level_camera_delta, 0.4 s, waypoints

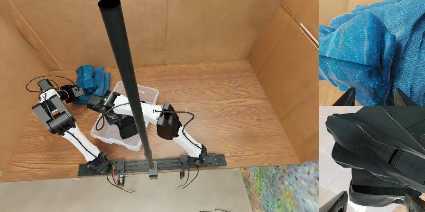R -223 756 403, -4 95 32, 85 -13 50, 59. L -516 806 608, 27 64 72, 29 66 -69, 40. Camera 926, -1 85 52, 100 1 0

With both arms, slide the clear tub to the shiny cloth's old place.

R557481520507538507501 L500487493494492492501
